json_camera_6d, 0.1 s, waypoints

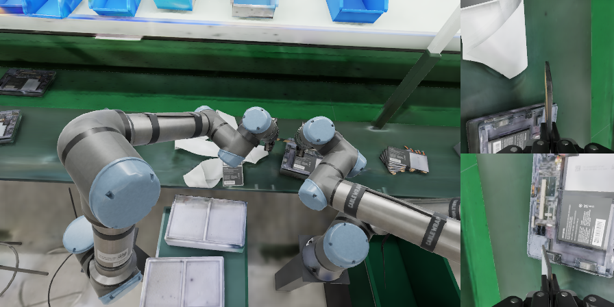R 268 -45 997, 8 6 99, -19 98 -4, 5. L 173 -63 1012, 33 11 94, 20 -98 4, 5. Camera 975, 3 -54 -84
{"right": {"position": [0.268, -0.045, 0.997], "rotation": [0.978, 0.186, -0.094, -0.191, 0.981, -0.045], "gripper": 0.005}, "left": {"position": [0.173, -0.063, 1.012], "rotation": [-0.923, -0.175, 0.342, 0.201, -0.979, 0.040], "gripper": 0.005}}

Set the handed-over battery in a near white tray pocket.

{"right": {"position": [0.272, -0.045, 0.991], "rotation": [0.976, 0.193, -0.097, -0.197, 0.980, -0.032], "gripper": 0.032}, "left": {"position": [0.166, -0.065, 1.014], "rotation": [-0.919, -0.173, 0.354, 0.200, -0.979, 0.041], "gripper": 0.000}}
